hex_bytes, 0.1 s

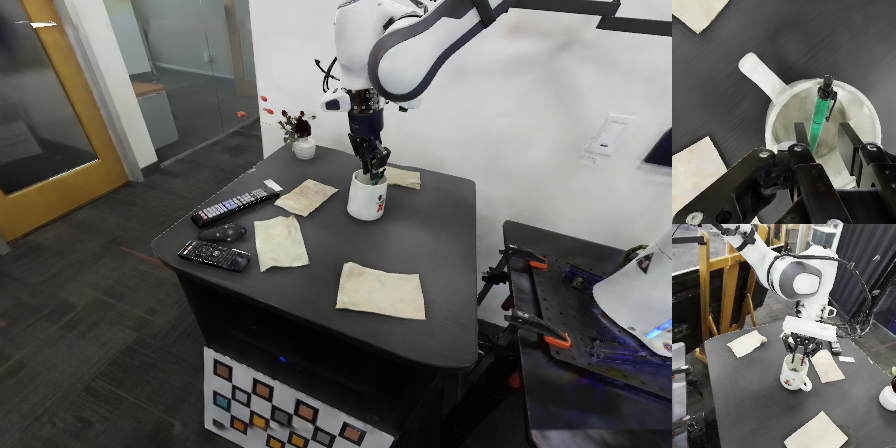R 108 335 628, 22 97 13, 50 0 -87, 28. Camera 452, 4 63 78, 100 -6 0

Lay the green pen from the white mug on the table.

7FF80084C800800800AEF
